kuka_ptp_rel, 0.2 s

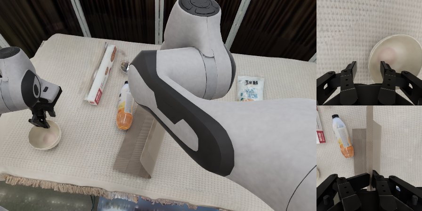R joints 17 -9 13 -132 13 126 -14, 421 27 290, -1 15 -99, -15 -98 -15, 0. L joints 17 15 10 -140 4 145 69, 385 467 60, -19 0 -98, -98 0 19, 45. Camera 104 -4 870, 44 7 -89, 15 -99 0

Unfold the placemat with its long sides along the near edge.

R: PTP_REL {A1 -0.19, A2 -0.86, A3 -1.93, A4 -4.03, A5 3.07, A6 3.37, A7 -5.04}
R: GRIP(0.0)
L: GRIP(44.9)
